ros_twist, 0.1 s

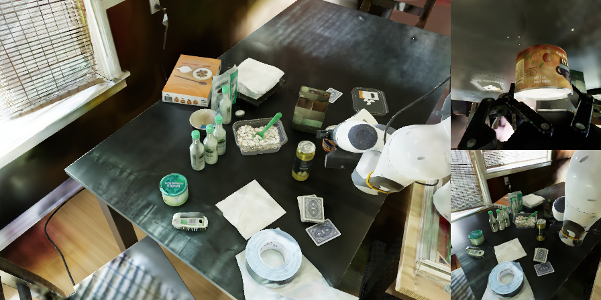R 393 -145 89, 21 -70 -69, 94 34 -5, 84. Camera 356 819 955, 30 -61 -73, -90 -44 0

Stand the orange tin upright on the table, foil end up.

twist: {linear: {x: -0.032, y: -0.021, z: -0.049}, angular: {x: 0.00, y: 0.00, z: 0.00}}
gripper: {position: 0.044}
